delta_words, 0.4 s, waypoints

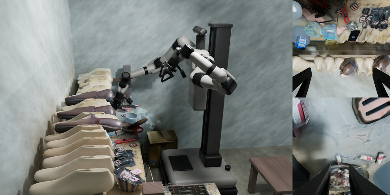R -230 816 2005, -26 96 6, -24 0 -97, 26. L 91 452 1574, -57 82 -2, 7 2 -100, 89. Camera 859, 0 34 94, 100 0 0

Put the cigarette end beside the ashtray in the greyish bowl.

R left 6 down 31 away 3 tipright 1 open 1
